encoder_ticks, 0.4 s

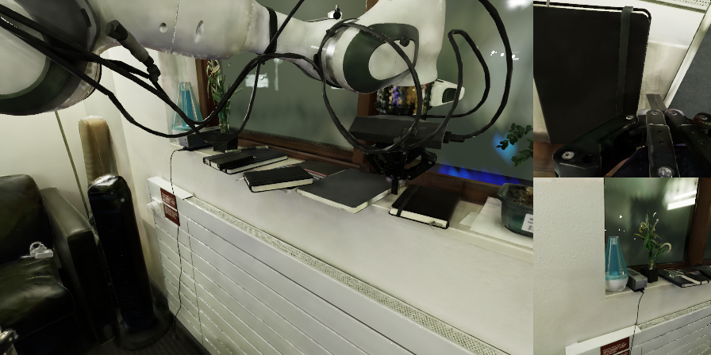R joints -24 45 -1 -57 10 115 -34, 757 -316 27, 25 4 -97, -13 99 0, 0. Camera 189 -489 250, 69 64 -34, 68 -74 -2
1773,2564,2033,1400,2167,3353,1656,0

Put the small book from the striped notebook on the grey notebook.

1784,2486,2005,1306,2129,3353,1664,0
